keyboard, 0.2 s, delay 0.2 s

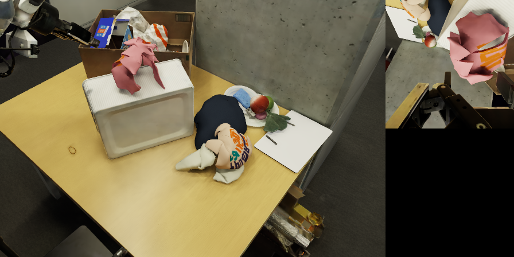R -286 442 759, 57 72 40, -74 24 62, 62. Camera 950, 0 72 69, 100 0 0

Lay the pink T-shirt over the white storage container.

> x1
